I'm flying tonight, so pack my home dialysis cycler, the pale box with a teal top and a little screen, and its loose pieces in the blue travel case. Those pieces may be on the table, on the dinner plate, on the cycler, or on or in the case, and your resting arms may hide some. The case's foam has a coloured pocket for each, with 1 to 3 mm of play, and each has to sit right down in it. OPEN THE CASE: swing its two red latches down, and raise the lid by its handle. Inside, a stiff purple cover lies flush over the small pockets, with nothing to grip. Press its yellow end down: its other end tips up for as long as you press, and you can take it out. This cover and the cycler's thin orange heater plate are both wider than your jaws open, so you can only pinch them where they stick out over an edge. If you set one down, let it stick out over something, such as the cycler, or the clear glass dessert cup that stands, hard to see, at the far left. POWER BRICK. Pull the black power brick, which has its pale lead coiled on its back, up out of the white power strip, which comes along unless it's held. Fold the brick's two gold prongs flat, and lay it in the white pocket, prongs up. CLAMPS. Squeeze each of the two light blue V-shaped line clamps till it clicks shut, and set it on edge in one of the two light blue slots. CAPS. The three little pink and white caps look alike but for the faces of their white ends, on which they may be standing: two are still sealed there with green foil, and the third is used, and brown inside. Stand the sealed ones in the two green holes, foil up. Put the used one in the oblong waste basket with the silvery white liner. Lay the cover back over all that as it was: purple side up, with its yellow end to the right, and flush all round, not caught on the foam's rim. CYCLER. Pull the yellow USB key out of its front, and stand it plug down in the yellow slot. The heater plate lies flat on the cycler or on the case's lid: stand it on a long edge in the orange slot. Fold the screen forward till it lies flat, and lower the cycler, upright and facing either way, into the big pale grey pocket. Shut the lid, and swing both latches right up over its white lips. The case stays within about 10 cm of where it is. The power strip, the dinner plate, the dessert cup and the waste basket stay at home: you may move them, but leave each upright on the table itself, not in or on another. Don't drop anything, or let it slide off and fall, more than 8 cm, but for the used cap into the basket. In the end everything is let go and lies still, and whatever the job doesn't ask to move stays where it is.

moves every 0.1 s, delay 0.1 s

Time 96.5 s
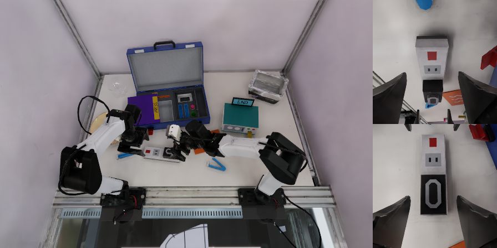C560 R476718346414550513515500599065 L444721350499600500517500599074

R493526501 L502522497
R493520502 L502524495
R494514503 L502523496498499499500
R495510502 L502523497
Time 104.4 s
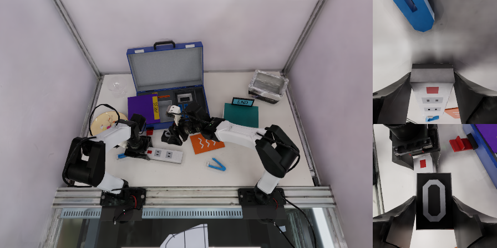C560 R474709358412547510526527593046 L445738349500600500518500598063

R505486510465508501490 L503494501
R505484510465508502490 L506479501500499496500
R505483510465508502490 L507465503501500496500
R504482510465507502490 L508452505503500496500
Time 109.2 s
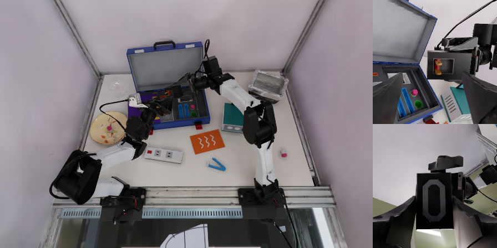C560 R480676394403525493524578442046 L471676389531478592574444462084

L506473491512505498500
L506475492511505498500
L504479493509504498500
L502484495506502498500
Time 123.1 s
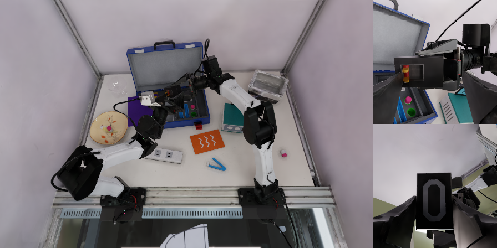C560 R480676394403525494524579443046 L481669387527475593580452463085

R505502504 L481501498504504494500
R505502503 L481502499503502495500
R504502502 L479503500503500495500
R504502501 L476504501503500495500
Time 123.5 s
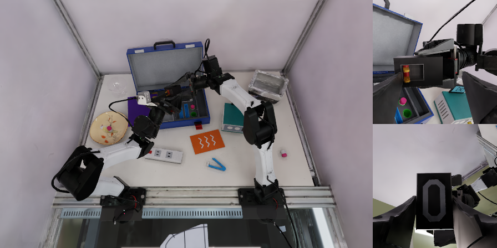C560 R480676394403525495524579444046 L480668387534471589574449456085

R503502501 L474506503503499495500
R502503500 L472507504502498495500
R501503499 L473508505501496496500
R501503499 L474509505500494497500
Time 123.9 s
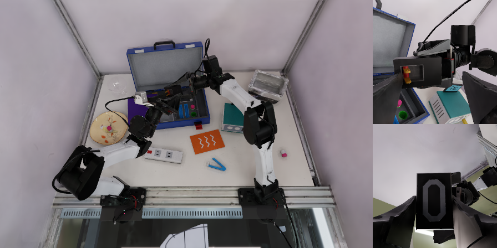C560 R480675394403525495523579444046 L479668387539467586568448449085

R501502499 L476511505499492498500
L475513506498491499500
R501502500 L475514507498490500500
L475514507498490500500
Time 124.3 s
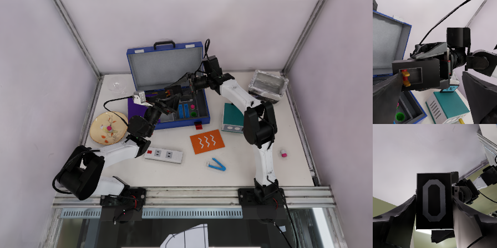C560 R480676394403524494524579443046 L479667386541466585566447447085

L477511506498491500500
L483506505499492499500
L489501503500494499500
L494498502501496499500
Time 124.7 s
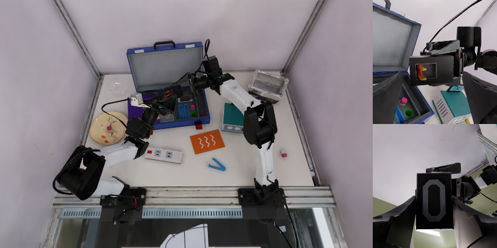C560 R480676394403524494524579443046 L475670387536467587569446451085

L497499501
hold
hold
L501502500
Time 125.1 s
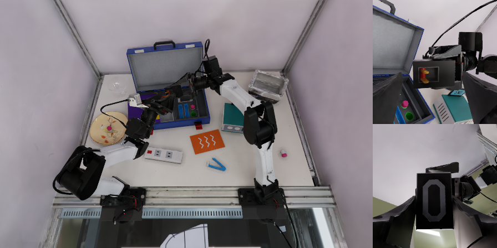C560 R480676394403524494524579443046 L473669388533466588569446453085

L501502500
L501502500
L501502500
L501502500
hold
L508499494497494505500
L515496488495488510500
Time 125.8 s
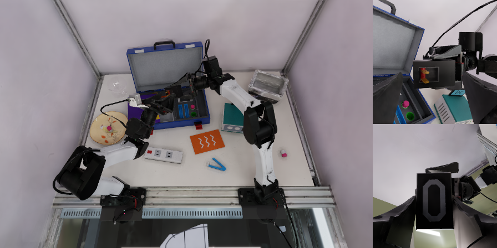C560 R480676394403524494524579443046 L473670388533466588570446453085

L516496490495488510500
L513492496496489509500
L502493510498490505500
L498497516498491503500
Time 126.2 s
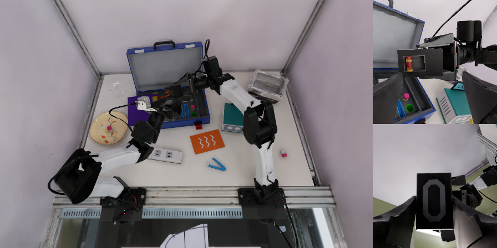C560 R480676394403524494524579443046 L479670383530472591578452460085

L502498513499496501500
L505497510
L506490505
L507486503
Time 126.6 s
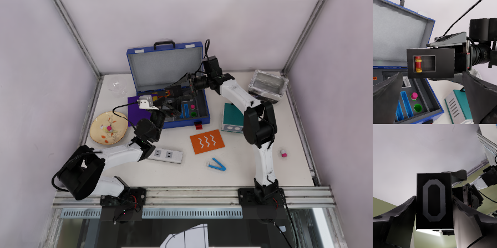C560 R480676394403524494524579443046 L478673386526476594581453465085

L509483502502500498500
L512483502
L514483502
L516485501
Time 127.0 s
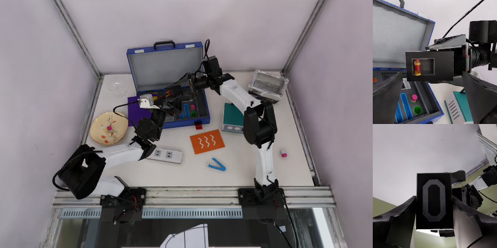C560 R480676394403524494524579443046 L479672387525475594582453466085

L516487501
L515487502
L512487502
L512488502
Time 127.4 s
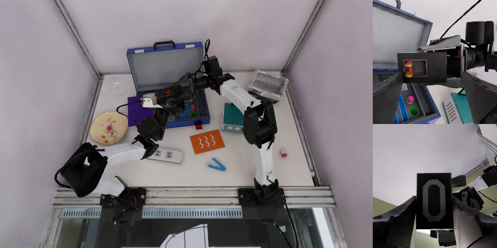C560 R480676394403524494524579443046 L482671387524475594582453466085

L513489503
L515490504
L517489504
R498500499 L515489502
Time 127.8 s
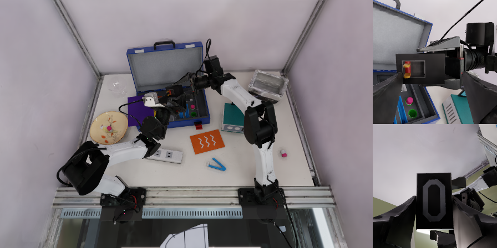C560 R481676395403524495523579443046 L483671388523475594582453467085

R497500498 L513489500501503498500
R496499497 L512489499501503498500
R496499497 L512489499501503498500
R496499497 L512489499501503498500
R497499497 L512489499501504498500
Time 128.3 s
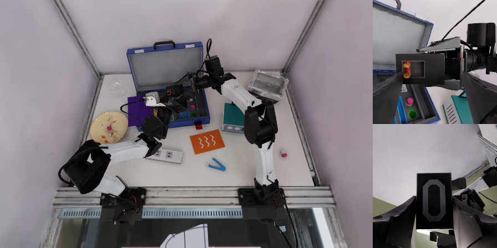C560 R482676396403525495523578442046 L484671389522475594583454468085

R497499497 L511491499501504498500
R497499497 L511491499502504498500
R497499497 L510491498502504498500
R496498496 L509491497502505498500
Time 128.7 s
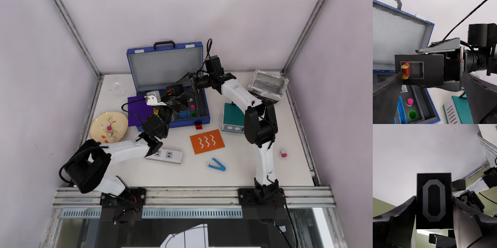C560 R482676396403525496523578442046 L484670389521476595583454470085

R496498495 L508491496502505498500
R495498495 L508491496503505498500
R495498495 L508491496503505498500
R495499495 L508491495503505498500
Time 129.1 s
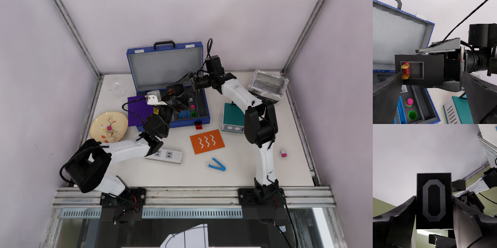C560 R482676396403525496522578442046 L485670390521476595584454470085

R495499495 L507491496503505498500
R496499495 L507491496503505498500
R496498495 L507491496503504498500
R496498495 L507492496503504498500
R496498495 L507491496503504498500
R496499495 L507492496503504498500
R496499495 L507491496503504498500
R496498495 L503490491503504498500
R496498495 L500487487503504498500
R496499495 L496486482503504498500
R496499496 L493485479502504498500
R496500498 L486489484504506496500
R497502501 L480493490505507494500
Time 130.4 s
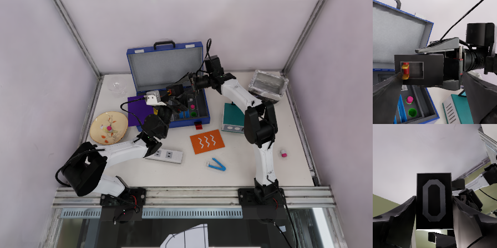C560 R481675394403523492523579443046 L484669387522478595584454470085

R500505505501503497490 L483495494505507494500
R502505507501504498490 L483497497506508493500
R504504506501503498490 L481497498506507492500
R504503504 L478497499506506492500
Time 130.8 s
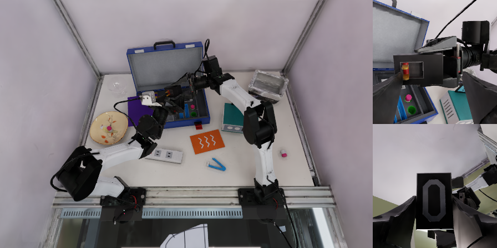C560 R480675394403524493523579443046 L482669387529476593580453463085

R504502503 L480497498505503493500
R504500502 L479497499504501494500
R504499501 L477498499504499494500
R504499501 L475499500504499494500
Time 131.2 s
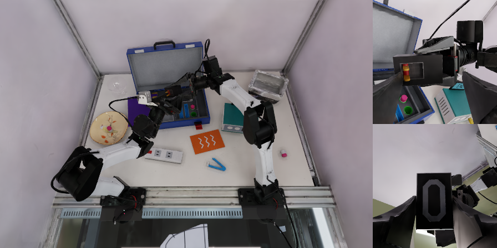C560 R480676395403525495524579443046 L481670387536473589574450455085

R503498501 L474500501504498494500
R503497502 L473505502503497495500
R503497502 L473508503502495496500
R503497503 L474508503501493497500
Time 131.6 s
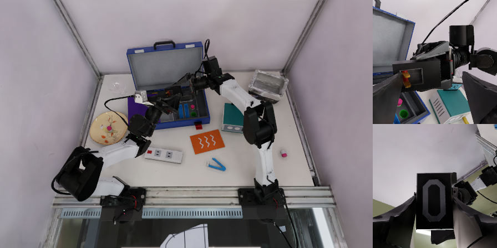C560 R480677394404526494525578443046 L479667387541468586568449448085

R503497503 L476510504499492498500
R502497503 L477511504499491498500
R502498503 L477511504499490498500
R502498503 L477512505499490498500
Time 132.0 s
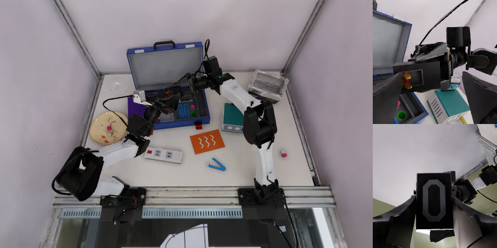C560 R480677394403525493524578443046 L479667386542466584566448446085

R501498503 L478513506497490499500
R500498502 L482513507496491500500
L487511506496492501500
L492508504497494501500
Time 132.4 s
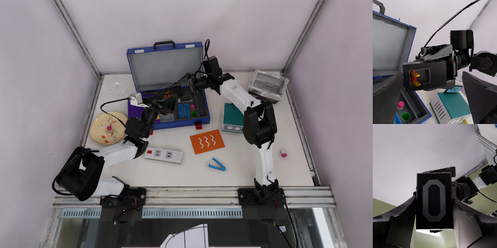C560 R480676394403525493524578443046 L475668387538465585568448448085

R500498501 L495506503498496501500
L498504502
L500503501
L501503500
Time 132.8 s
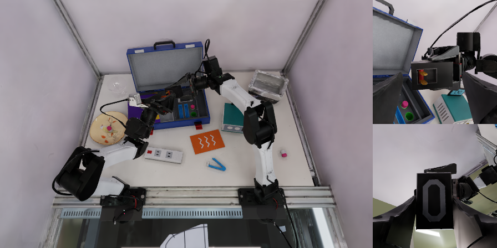C560 R480676394403525493524579443046 L473669387534466588569446452085

L502503500
L502502500
L502502500
L502502500
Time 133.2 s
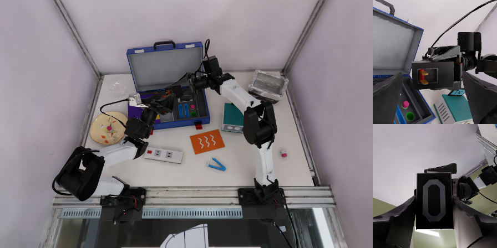C560 R480676394403525494524579444046 L473669388534466588570447452085

L502501500
hold
hold
hold
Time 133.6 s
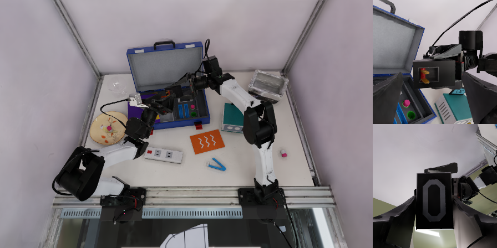C560 R480676394403525494524579443046 L473670388534467588571447453085

hold
L508497493498494504500
L515495487496487508500
L516494489497487508500
L510492498499487506500
L498495513499488503500
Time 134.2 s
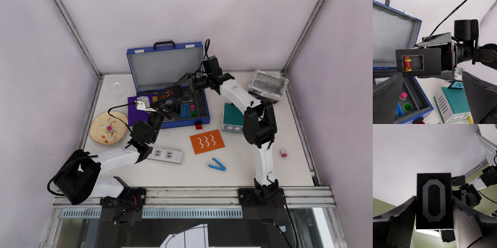C560 R480676394403525494524579443046 L480670382533471590576451457085

L495498518499490501500
L500499515500494500500
L503497511501497500500
L503492507
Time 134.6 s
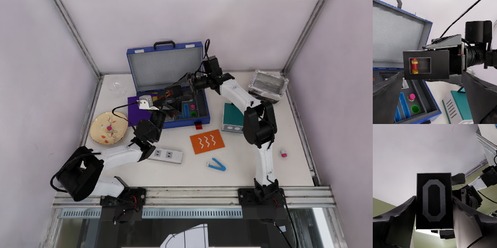C560 R480676394403525494524579443046 L479672385526475593581453465085

L504487504503500497500
L507483503503500497500
L510483503503500497500
L512483503503500497500
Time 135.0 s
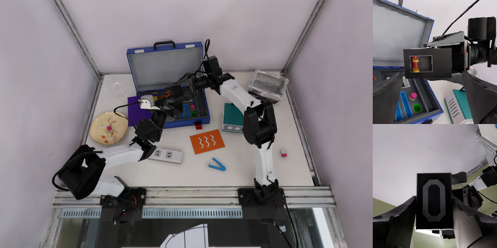C560 R480676394403525494524579443046 L479672386526475593582454465085

L513486503502500498500
L514489503
L513488503502499498500
L510490504
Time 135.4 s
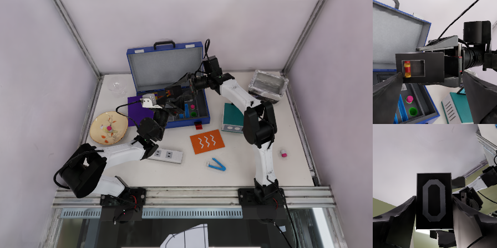C560 R480676394403525494524579443046 L482671386525474593581453465085

L510491504
L511490505502500498500
L514489505502501497500
L516488505502502497500
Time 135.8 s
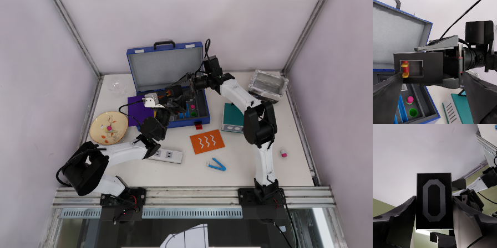C560 R481676395403525495524579443046 L483671387523475594583454467085

L514489503502502497500
R498499497 L512489501503503497500
R497499496 L511489500503503497500
R497499496 L511489500503503497500
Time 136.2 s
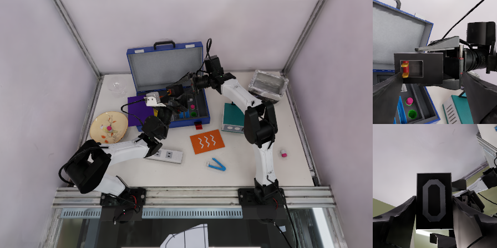C560 R481676396403525496523579443046 L484671388522475594583454469085

R497499496 L511489500503503497500
R497499496 L511489500503503497500
R497499496 L510488499503504497500
R497499495 L510488498503504497500
R497499495 L509488497503505497500
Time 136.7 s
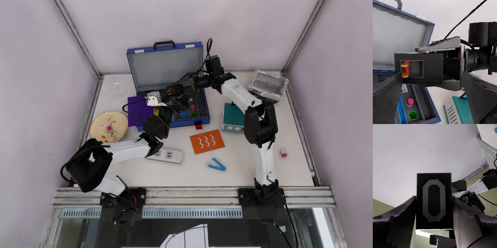C560 R482677396403526497523579443046 L484671389520475595584454470085

R497499494 L509489497503505497500
R497500494 L508490496503505497500
R497500494 L508490496503505497500
R497500494 L508490496503505497500
R497500494499497501490 L508490496503505497500
R496500494499497501490 L508490496503505497500
R496500494499497501490 L508490496503505497500
R496500494 L507490496503505497500
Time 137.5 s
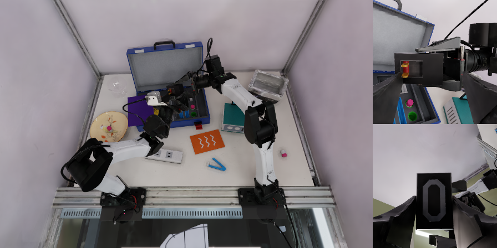C560 R482676397403525497522579443046 L485671390520475595584454470085

R496500494 L507491496503505498500
R496500494 L507491496502505498500
R496501494 L507491496502505498500
R496501494 L508491496502505498500
R496501494 L507491496502505498500
R496501494 L507492496502505498500
R496501494 L507492496502505498500
R496501493 L507492496502505498500
R496501494 L507492496502505498500
R496501494 L504490491502505498500
R496501493 L500488486502505498500
R496501493 L497486482502505498500
R496502494 L493486478502504498500
R496505497 L486491483503506496500
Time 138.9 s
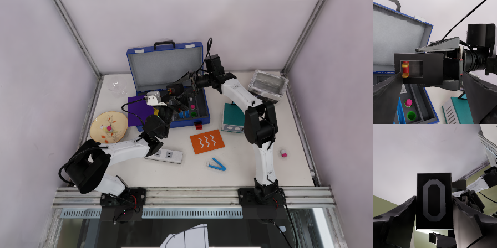C560 R482675395403523494522580444046 L484669388521475595583454469085

R497508500499502497490 L480496490504507495500
R499509504499503496490 L483497494504507495500
R502509507499504497490 L484499497504508494500
R503507506499503497490 L481500498505507494500
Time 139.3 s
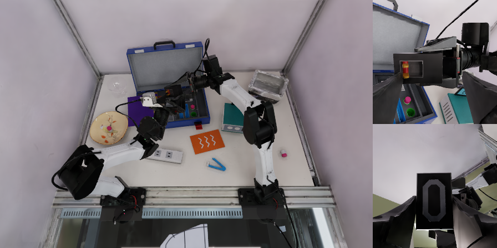C560 R480674394403522492523580444046 L482668386525474593581453465085

R503506504 L478499499505507493500
R504504503 L480498498505504494500
R503502503 L480500498504502495500
R504500504 L479506498502501496500
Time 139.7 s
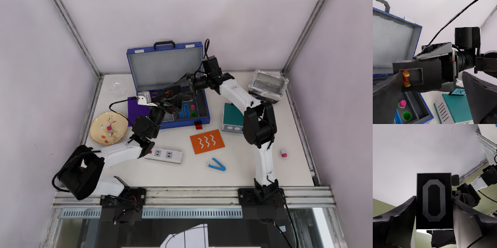C560 R480676394404526493525578442046 L480667387533469589574450456085

R504500505 L478507500501500496500
R504500504 L476508501501499496500
R504500504 L475510502500498497500
R503500504 L475511503500497498500
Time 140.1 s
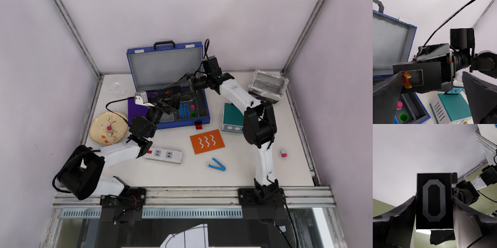C560 R480676394404526493525578443046 L479667387537466586570449450085

R503500504 L477513503499496499500
R502500503 L480517503497494500500
R501500502 L481522504495493501500
R501500502 L480525505493492501500
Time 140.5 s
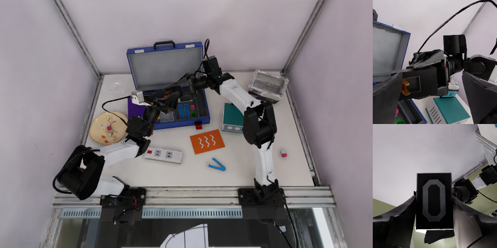C560 R480676394404526493525578443046 L478663386539460583566449445085

R501500502 L480526505493492502500
R501500502 L482523506494492502500
R501499502 L486514505496493501500
L491506504498495500500
